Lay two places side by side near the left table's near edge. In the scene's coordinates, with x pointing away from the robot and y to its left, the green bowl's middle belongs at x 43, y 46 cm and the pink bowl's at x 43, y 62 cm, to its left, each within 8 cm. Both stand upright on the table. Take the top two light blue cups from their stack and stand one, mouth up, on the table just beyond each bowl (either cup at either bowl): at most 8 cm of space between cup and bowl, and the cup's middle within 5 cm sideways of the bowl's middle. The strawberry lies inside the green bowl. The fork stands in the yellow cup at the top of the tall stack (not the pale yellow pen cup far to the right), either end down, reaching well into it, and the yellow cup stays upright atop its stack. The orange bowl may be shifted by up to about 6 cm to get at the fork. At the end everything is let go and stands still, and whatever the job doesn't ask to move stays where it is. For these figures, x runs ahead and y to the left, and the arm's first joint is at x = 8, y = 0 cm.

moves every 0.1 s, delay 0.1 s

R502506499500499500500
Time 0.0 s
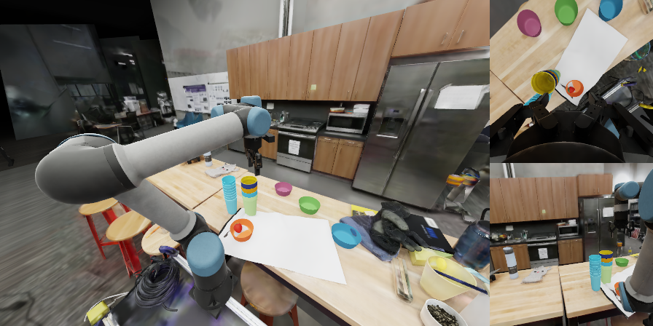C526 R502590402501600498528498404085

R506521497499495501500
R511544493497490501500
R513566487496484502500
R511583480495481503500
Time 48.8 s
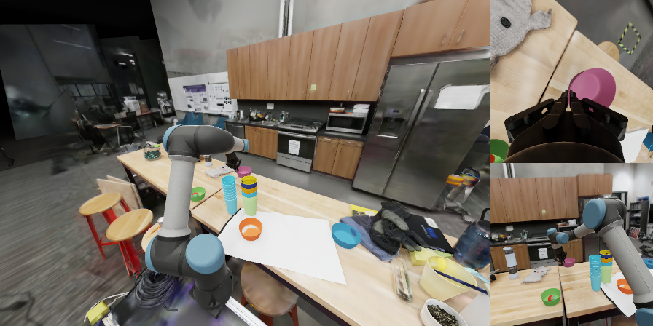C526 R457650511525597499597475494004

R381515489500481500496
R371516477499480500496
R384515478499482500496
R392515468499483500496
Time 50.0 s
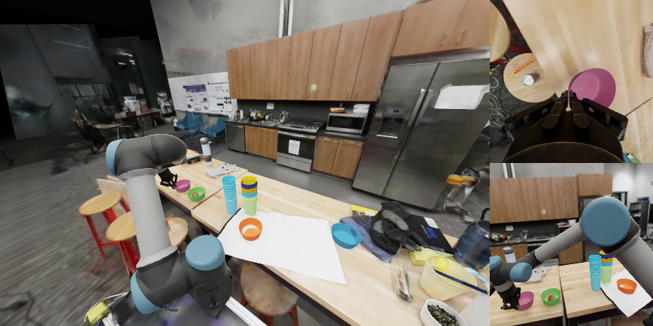C526 R360661482522597512585475546004

R501502499
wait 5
R500504500
R500508500
R500508500
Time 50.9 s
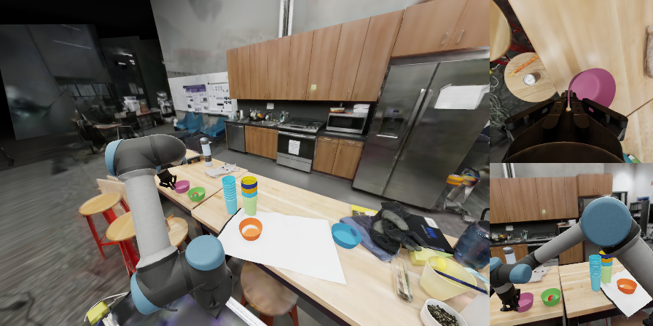C526 R360663482522597512585475547004

R501505499500500500521
R500503499500500500521
R499495498500500500521
R497485498500500500510
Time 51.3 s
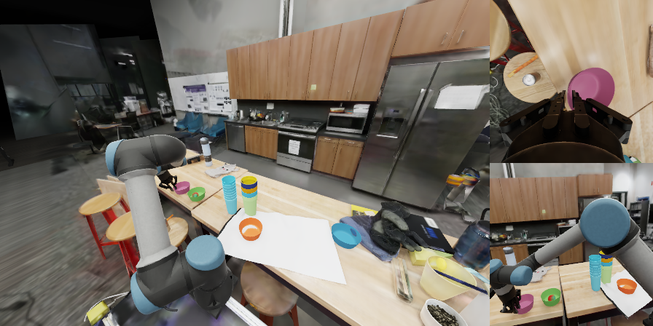C526 R360664481522597512585475547020

R495477497500500500540
R493474498500500500540
R495482499500500500540
R497490500500500500540
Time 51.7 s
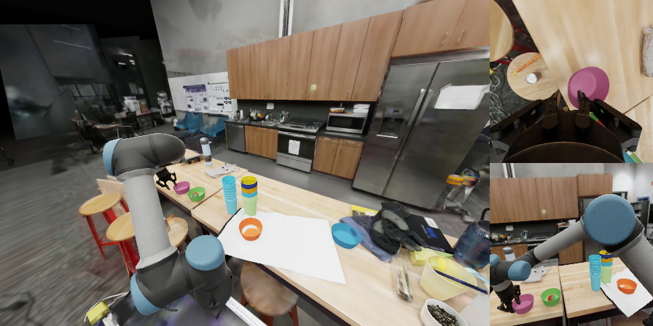C526 R358657480522597512585475547050

R499497500500500500535
R499497500500500500523
R499498500500500500512
R498497501
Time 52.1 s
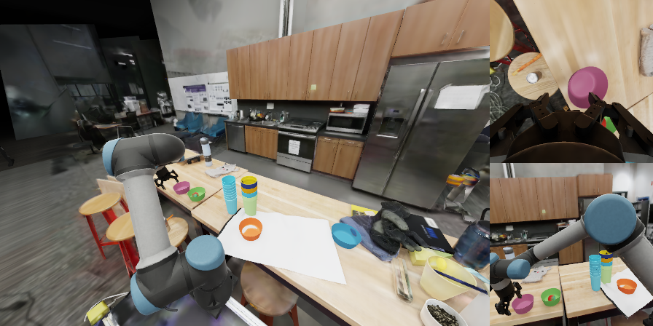C526 R358657480522597512585475547085

R499498501
hold
hold
hold
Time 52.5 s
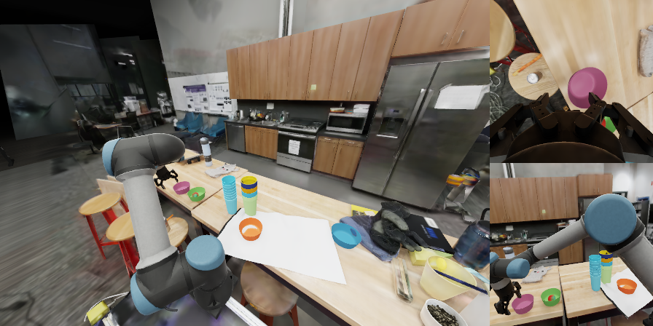C526 R358656481522597512585475547085

R508496501
R531484504498500501500
R565468507496500502500
R599452505495500503500
R624443496494500504500
R640439481493500505500
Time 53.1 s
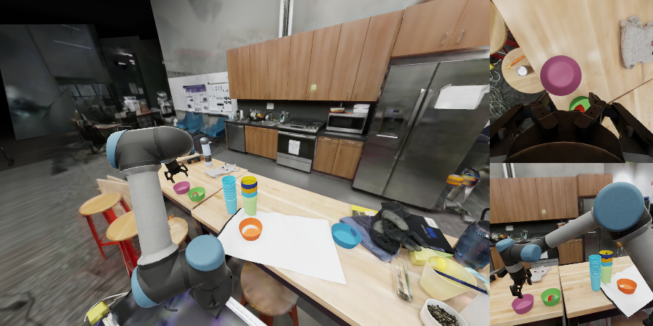C526 R388641482519598507585480548085

R594460482495500503500
R593462470496499504500
R598463454496499505500
R588467458497500505500
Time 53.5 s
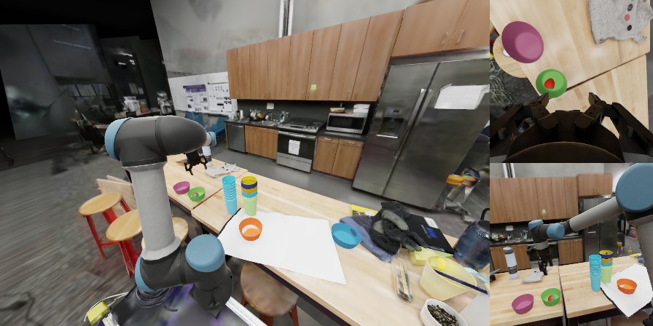C526 R427625471513599501586488550085

R577473450498500505500
R572478440499499506500
R589474417499499508500
R566483422500499507500
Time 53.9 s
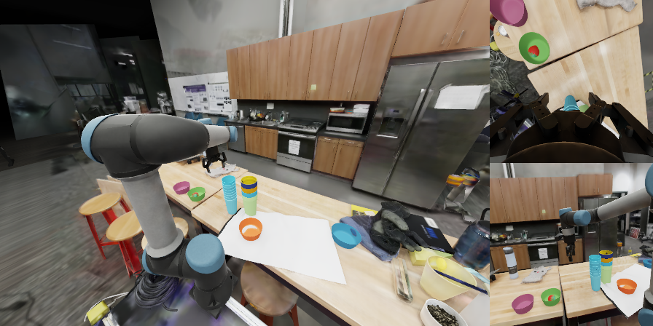C526 R452616453507600499586494551085

R547491433500500506500
R530497449501500504500
R516500468
R506502485
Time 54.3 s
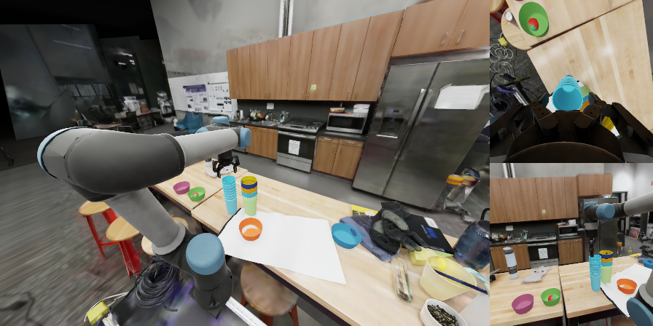C526 R469612430501600500586499551085

R501502495
R501502499
R501502499
R501502499
R500502499
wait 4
R500506500
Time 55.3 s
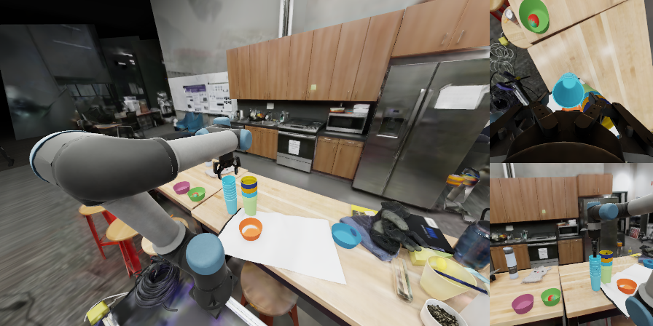C526 R469612429500600500586500551085

R499512500
R499517500
R499514500
R499508501500500500460
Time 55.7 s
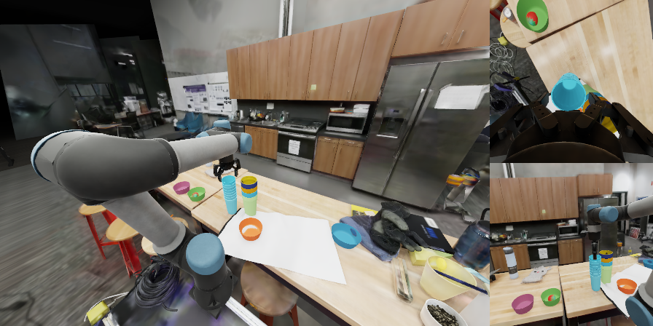C526 R469617428500600500586500551085

R499503501500500500460
R500501501500500500460
R500500500500500500460
R500500500500500500460
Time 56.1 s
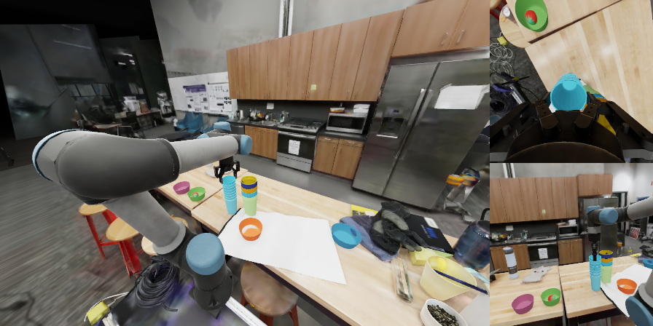C526 R469618429500600500586500551071

R500500500500500500460
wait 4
R500486500
R500471500
R500454501
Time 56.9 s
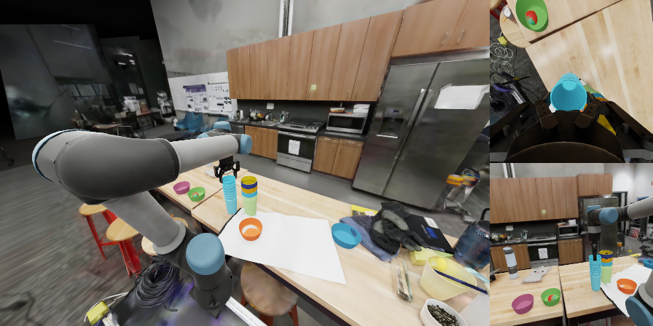C526 R469614428500600500586500551071

R500448501
R500444501
R499444501
R492452508
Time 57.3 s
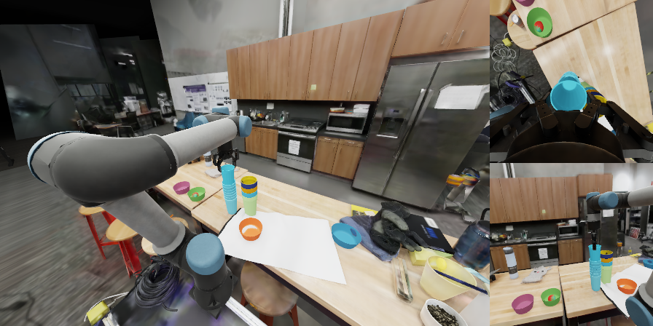C526 R469598429500600499586500551071

R485460516
R487478514
R495489506
R500498500
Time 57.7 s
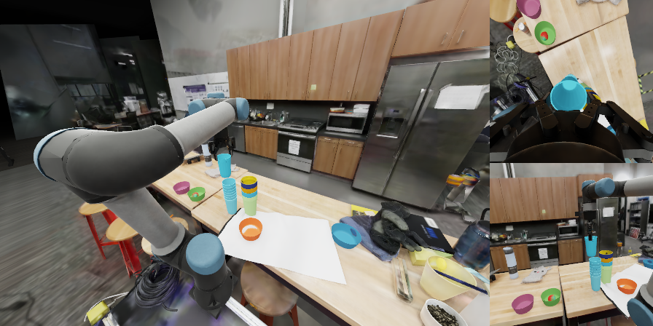C526 R465586433500600500586500551071

R500498500
hold
R500498500
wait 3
R499499504
R496501518500501500490
R491504538500502500490
R484509559500503500490
R475515575500504500490
